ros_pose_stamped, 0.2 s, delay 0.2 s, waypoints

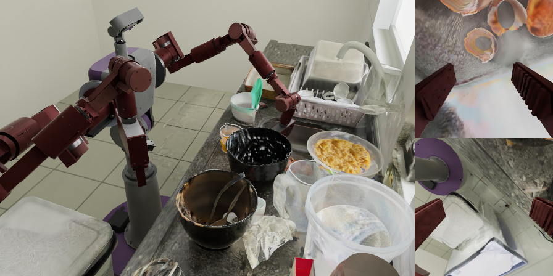R 281 -416 388, 2 -1 -100, 67 -74 2, 92. L 562 243 63, -20 5 -98, -35 -94 2, 60. Camera 699 -1010 975, -28 78 -56, 94 34 0
right_pose: {position: {x: 0.2814, y: -0.4158, z: 0.3877}, orientation: {x: 0.932, y: 0.362, z: 0.006, w: 0.010}}
right_gripper: {position: 0.0920}
left_pose: {position: {x: 0.5618, y: 0.2432, z: 0.0630}, orientation: {x: -0.978, y: 0.178, z: 0.106, w: 0.008}}
left_gripper: {position: 0.0603}

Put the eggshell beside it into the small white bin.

right_pose: {position: {x: 0.2813, y: -0.4160, z: 0.3874}, orientation: {x: 0.932, y: 0.362, z: 0.006, w: 0.010}}
left_pose: {position: {x: 0.5618, y: 0.2432, z: 0.0530}, orientation: {x: -0.979, y: 0.177, z: 0.102, w: 0.008}}
left_gripper: {position: 0.0604}
